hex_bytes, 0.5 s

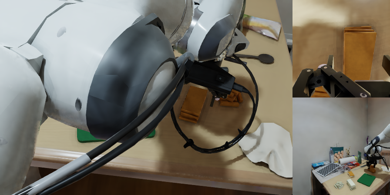R 180 704 619, 0 100 0, -94 0 34, 83. Camera 743, 6 75 66, 100 -8 0

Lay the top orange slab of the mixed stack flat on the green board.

7D2ADC6257F57FE84910C
